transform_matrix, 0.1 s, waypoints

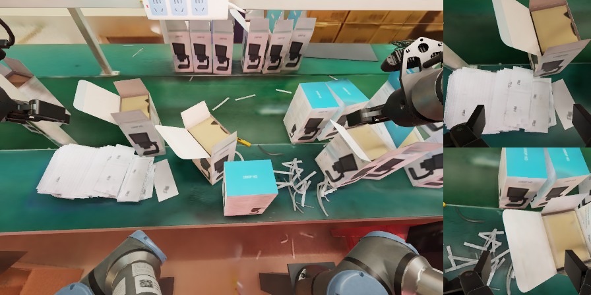R 366 -372 408, 48 -17 -86, 2 -98 21, 75. L 371 375 419, 48 2 -88, 0 -100 -2, 88. Camera 73 2 755, 54 -4 -84, -4 -100 2
right matrix: 0.876 0.024 0.482 0.366 0.121 -0.978 -0.171 -0.372 0.467 0.208 -0.859 0.408; gripper: 0.075
left matrix: 0.877 -0.001 0.480 0.371 -0.009 -1.000 0.015 0.375 0.480 -0.018 -0.877 0.419; gripper: 0.088

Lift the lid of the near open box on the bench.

right matrix: 0.883 0.045 0.467 0.361 0.207 -0.931 -0.300 -0.366 0.421 0.362 -0.832 0.394; gripper: 0.066
